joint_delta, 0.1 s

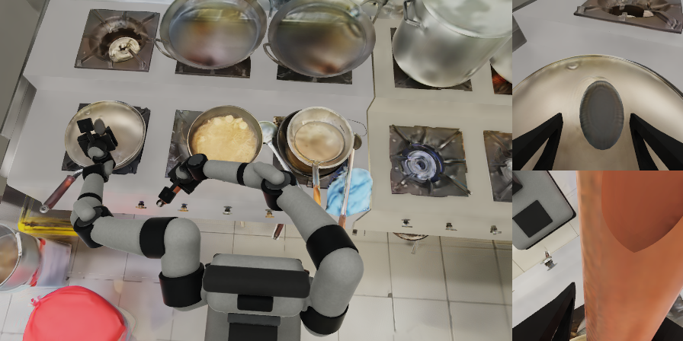R joints -55 -29 -94 -47 -6 11 -60, 334 265 83, -12 13 -98, 55 84 4, 39. L joints -28 63 -44 -58 82 -10 -2, 509 590 139, 83 30 -47, 33 -94 0, 67. Camera -31 0 1286, 34 2 -94, 5 -100 0

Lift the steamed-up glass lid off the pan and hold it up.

R518484495531489478475501 L501497502504495500489501
